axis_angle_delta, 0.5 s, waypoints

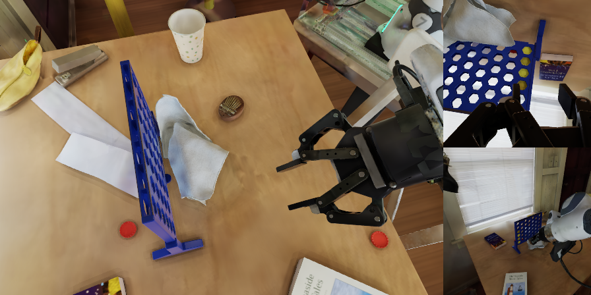R 568 54 226, 61 -45 -65, 47 87 -17, 47. Camera 714 81 587, -30 -32 -90, -73 68 -1

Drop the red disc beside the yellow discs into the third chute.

position: -10.0 11.4 -8.3; rotation: 0.54 0.83 -0.16 34.6; gripper: 4.7
